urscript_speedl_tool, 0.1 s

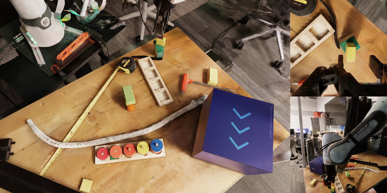R 59 482 502, -1 100 0, 31 0 95, 43. Camera 602, 0 89 45, 100 0 0

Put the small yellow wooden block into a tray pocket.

speedl(in_tool([-0.001, -0.012, 0.016, 0.00, 0.00, 0.00]), a=5)
rq_move(120)
